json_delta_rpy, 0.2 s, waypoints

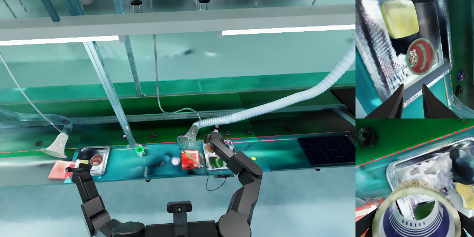R 585 -275 145, 30 -10 -95, -33 -94 -1, 88. L 475 615 98, 64 11 -76, 76 -25 60, 23. Camera -55 2 1228, 63 -2 -77, -6 -100 -2

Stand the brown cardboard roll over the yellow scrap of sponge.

{"right": {"position": {"x": 2.9, "y": -10.1, "z": 8.1}, "rotation": {"roll": -0.7, "pitch": -1.3, "yaw": -0.7}, "grip": 0.76}, "left": {"position": {"x": 0.1, "y": -0.1, "z": -0.1}, "grip": 0.24}}
